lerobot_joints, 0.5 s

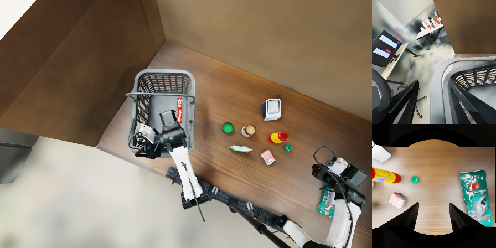R joints -9 81 69 -54 -3 -5, 329 -297 190, 41 -2 -91, -6 -100 0, 62. L joints 43 83 95 -96 -65 -45, 64 521 373, -57 70 -43, 78 29 -56, 56. Camera 92 328 1199, 17 7 -98, 41 -91 0
{"right_j1.pos": -9.4, "right_j2.pos": 81.1, "right_j3.pos": 68.8, "right_j4.pos": -53.7, "right_j5.pos": -2.6, "right_j6.pos": -4.9, "right_grip.pos": 60, "left_j1.pos": 42.9, "left_j2.pos": 82.8, "left_j3.pos": 95.3, "left_j4.pos": -95.6, "left_j5.pos": -65.0, "left_j6.pos": -44.7, "left_grip.pos": 54}

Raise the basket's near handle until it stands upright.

{"right_j1.pos": -9.4, "right_j2.pos": 81.1, "right_j3.pos": 68.8, "right_j4.pos": -53.7, "right_j5.pos": -2.6, "right_j6.pos": -4.9, "right_grip.pos": 60, "left_j1.pos": 49.2, "left_j2.pos": 73.9, "left_j3.pos": 88.8, "left_j4.pos": -79.0, "left_j5.pos": -51.2, "left_j6.pos": -31.9, "left_grip.pos": 54}
